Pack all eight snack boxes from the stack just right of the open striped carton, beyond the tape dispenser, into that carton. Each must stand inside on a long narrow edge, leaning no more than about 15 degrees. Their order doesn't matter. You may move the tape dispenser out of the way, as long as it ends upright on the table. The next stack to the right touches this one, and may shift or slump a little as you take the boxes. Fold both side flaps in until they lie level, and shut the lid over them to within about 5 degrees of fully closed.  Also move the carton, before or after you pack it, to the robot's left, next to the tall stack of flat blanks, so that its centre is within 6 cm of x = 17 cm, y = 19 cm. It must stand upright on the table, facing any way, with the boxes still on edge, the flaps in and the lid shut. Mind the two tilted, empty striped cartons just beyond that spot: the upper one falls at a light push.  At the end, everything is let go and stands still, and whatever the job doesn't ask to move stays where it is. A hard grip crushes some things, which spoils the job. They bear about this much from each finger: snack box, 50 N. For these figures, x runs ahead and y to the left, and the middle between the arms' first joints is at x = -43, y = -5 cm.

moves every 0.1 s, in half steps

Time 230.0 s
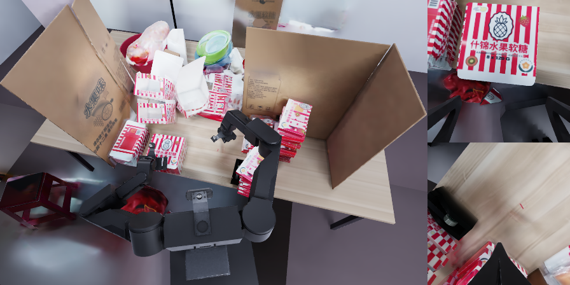C560 R511797421489599492445501583005e560719379 L417782384504585553600500492099e358751312

R500500500500500500540
R500500500500500500540
R500502500500500500540
R500500500500500500540
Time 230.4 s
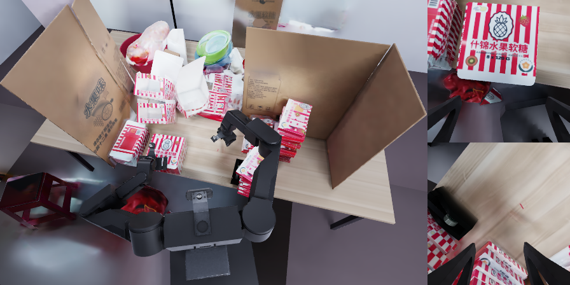C560 R511797421489599492445501583066e560719379 L417782384504585553600500492099e358751312

R500500498500500500540
R500500500500500500525
R500500498500500502511
hold
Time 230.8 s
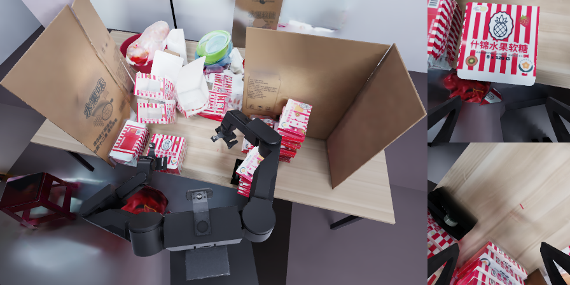C560 R511797421489599491445501583099e560719379 L417782384504585553600500492099e358751312

hold
hold
hold
hold
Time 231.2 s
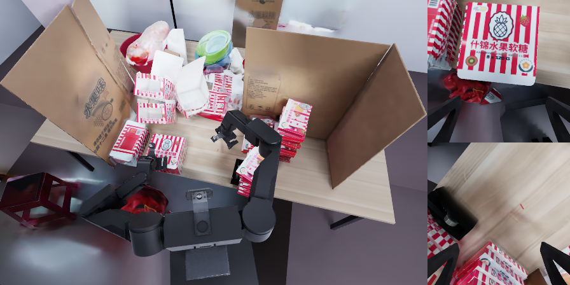C560 R511797421489599491445501583099e560719379 L417782384504585553600500492099e358751312

hold
hold
hold
hold
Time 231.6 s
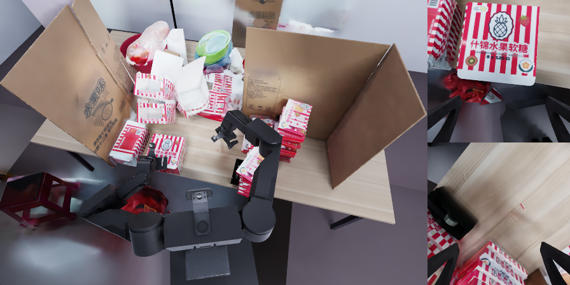C560 R511797421489599491445501583099e560719379 L417782384504585553600500492099e358751312

hold
hold
hold
hold
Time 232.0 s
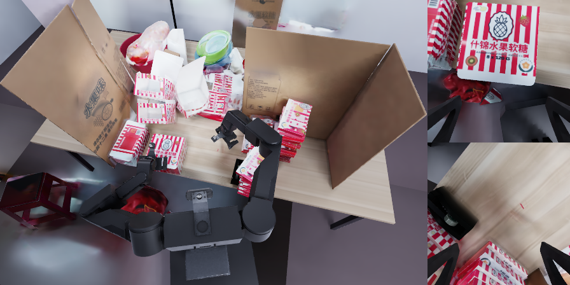C560 R511797421489599492445501583099e561719379 L417782384504585553600500492099e358751312

hold
hold
hold
hold
